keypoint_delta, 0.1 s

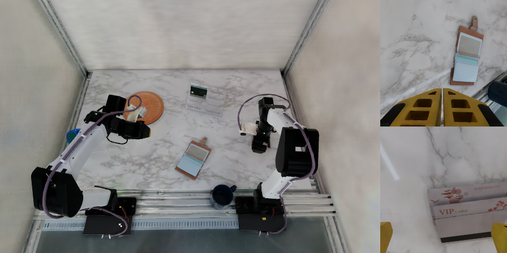R 323 913 458, 6 100 2, 27 -3 96, 89. L -165 792 425, 60 77 19, 79 -56 -25, 0. Camera 954, 1 86 51, 100 -1 0

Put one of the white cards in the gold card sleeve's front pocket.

R535503517500500495478501510 L500500500500500500500500500
